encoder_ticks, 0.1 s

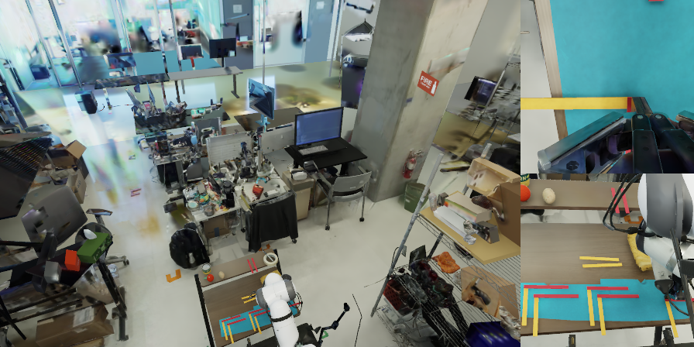R joints 6 47 -21 -116 41 158 43, 525 -181 25, 0 0 -100, 100 0 0, 0. Camera -528 370 2040, 77 -27 -57, -33 -95 0
2114,2587,1811,723,2511,3840,2538,0

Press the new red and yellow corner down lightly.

2114,2589,1812,722,2512,3844,2537,0
